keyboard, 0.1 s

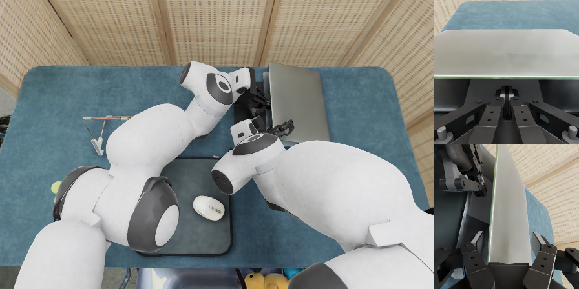R 211 761 359, 58 47 66, 64 -77 -1, 61. L 192 813 464, 83 56 1, 1 0 -100, 1. Camera 845, 2 93 36, 100 -2 0

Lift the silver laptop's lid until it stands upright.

R> d3 r6 s1 L> f7 x1
